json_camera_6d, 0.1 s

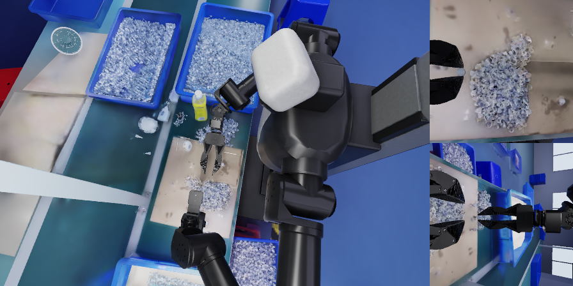R -24 120 910, -18 98 2, -98 -18 6, 28. L -73 297 929, 5 4 100, 98 16 -6, 13. Camera 1047, 0 -30 -95
{"right": {"position": [-0.024, 0.120, 0.910], "rotation": [-0.064, 0.007, -0.998, -0.981, -0.185, 0.061], "gripper": 0.028}, "left": {"position": [-0.073, 0.297, 0.929], "rotation": [0.165, -0.986, 0.029, 0.985, 0.164, -0.058], "gripper": 0.013}}

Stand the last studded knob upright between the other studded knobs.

{"right": {"position": [-0.024, 0.120, 0.910], "rotation": [-0.064, 0.007, -0.998, -0.981, -0.185, 0.061], "gripper": 0.027}, "left": {"position": [-0.075, 0.313, 0.929], "rotation": [0.158, -0.987, 0.038, 0.986, 0.156, -0.054], "gripper": 0.000}}
